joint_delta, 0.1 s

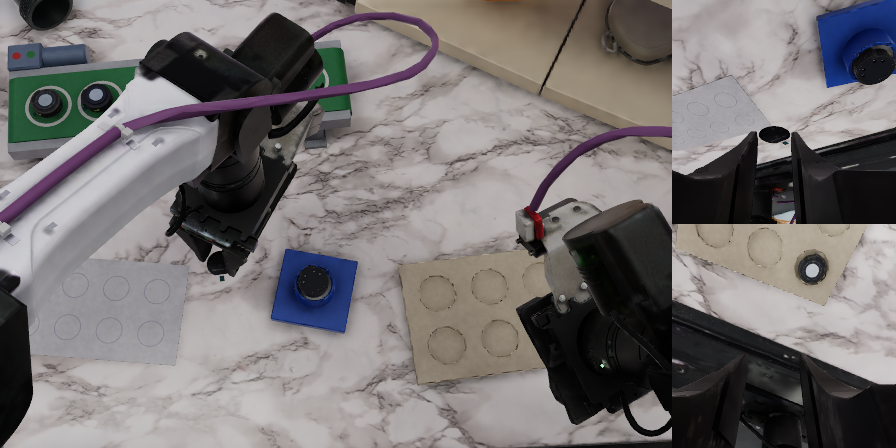R joints 32 63 49 -56 1 1, 171 -196 117, 28 17 -95, 51 -86 0, 43. L joints -32 112 90 -67 1 -8, 280 121 88, 0 -1 -100, -42 -91 1, 23. Camera 23 18 853, 35 0 -94, 3 -100 1

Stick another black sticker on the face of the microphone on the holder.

R500500500500500500501 L444552591459497468490
